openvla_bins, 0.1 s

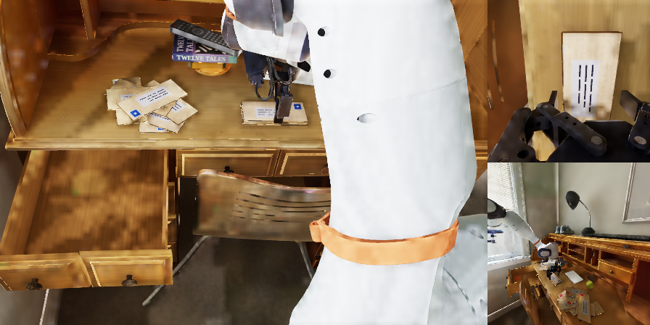R 77 -130 1032, -11 64 76, -10 -77 63, 87. Camera 713, 11 -64 -76

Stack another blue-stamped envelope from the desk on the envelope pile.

128 121 121 128 128 128 254
